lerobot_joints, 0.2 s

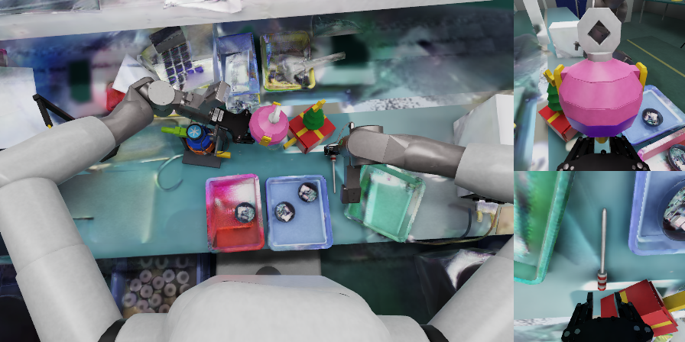R joints 99 46 -129 -106 -37 -17 48, 424 -205 49, 30 0 -95, 0 100 0, 34. L joints -90 34 125 -70 -80 -26 -62, 425 17 177, -24 -90 -36, -97 26 0, 20. Camera 138 3 855, 27 4 -96, 1 -100 -4
{"right_j1.pos": 99.2, "right_j2.pos": 46.3, "right_j3.pos": -129.4, "right_j4.pos": -105.9, "right_j5.pos": -36.7, "right_j6.pos": -17.3, "right_j7.pos": 48.3, "right_grip.pos": 48, "left_j1.pos": -89.8, "left_j2.pos": 34.2, "left_j3.pos": 125.3, "left_j4.pos": -70.1, "left_j5.pos": -80.1, "left_j6.pos": -25.7, "left_j7.pos": -61.6, "left_grip.pos": 28}

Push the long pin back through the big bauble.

{"right_j1.pos": 98.8, "right_j2.pos": 46.2, "right_j3.pos": -129.3, "right_j4.pos": -105.6, "right_j5.pos": -36.8, "right_j6.pos": -17.3, "right_j7.pos": 48.2, "right_grip.pos": 48, "left_j1.pos": -89.8, "left_j2.pos": 34.2, "left_j3.pos": 125.3, "left_j4.pos": -70.1, "left_j5.pos": -80.2, "left_j6.pos": -25.7, "left_j7.pos": -61.6, "left_grip.pos": 0}
